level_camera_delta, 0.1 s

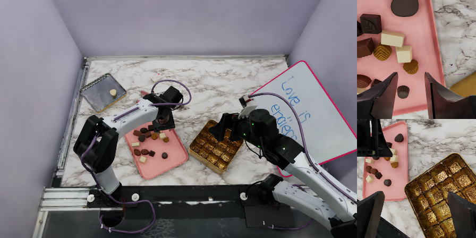R 159 744 389, -55 45 70, 82 43 37, 88. L -62 875 451, -3 94 33, 98 -4 21, 37. Camera 953, 0 87 50, 100 0 0

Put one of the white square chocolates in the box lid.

R500500500 L488515499499495506499
